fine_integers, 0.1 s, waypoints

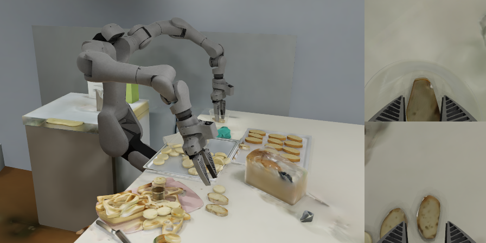R 629 -452 129, 40 0 -92, -15 -99 -7, 46. L 415 476 25, 7 -3 -100, -34 -94 0, 44. Camera 972 -1659 803, -33 88 -34, 94 35 0
62932,-45231,12945,-30294,2534,-6311,4622,41453,47586,2508,30804,-5356,1164,4440

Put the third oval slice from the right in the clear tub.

62905,-45180,12827,-30363,2729,-6225,4824,42097,47293,4508,30750,-5300,1280,4622
